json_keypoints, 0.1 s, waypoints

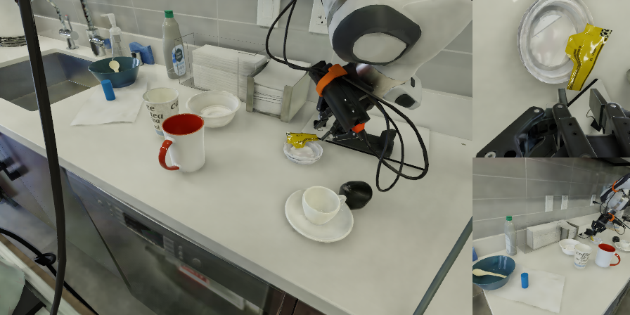R 622 -341 53, 22 38 -90, 48 76 44, 30. Camera 66 -431 398, 66 40 -63, 51 -86 0
{"arm": {"points": [596.3, -386.6, 160.8, 610.0, -359.7, 42.0, 634.1, -321.5, 64.1]}}

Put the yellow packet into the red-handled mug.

{"arm": {"points": [605.5, -383.7, 143.6, 621.4, -356.6, 25.0, 646.1, -318.2, 48.2]}}
